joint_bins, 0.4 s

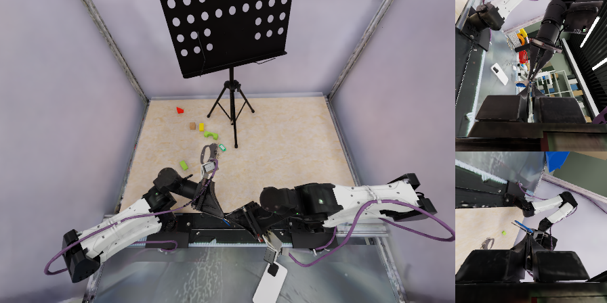R joints 92 58 57 -35 -14 -114, -19 30 269, -29 77 -56, -39 44 81, 4. L joints -49 35 19 21 62 -77, -1 62 266, -35 -94 4, -26 14 96, 2. Camera -111 19 860, 48 3 -87, 0 -100 -4

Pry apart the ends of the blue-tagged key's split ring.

129 127 126 130 131 129 57 128 128 127 129 130 128 0
